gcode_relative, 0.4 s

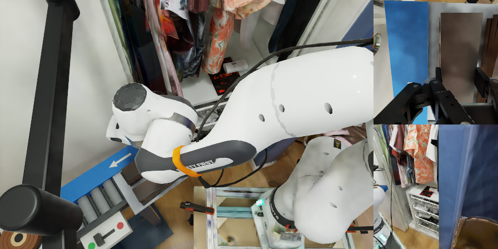R 441 -124 214, 1 0 -100, -63 78 0, 45. Camera 322 146 968, 1 -45 -89, -100 -2 0

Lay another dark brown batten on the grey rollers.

G91 G1 X-0.3 Y0.2 Z0.1 A0.0 B0.0 C0.0 S5.2
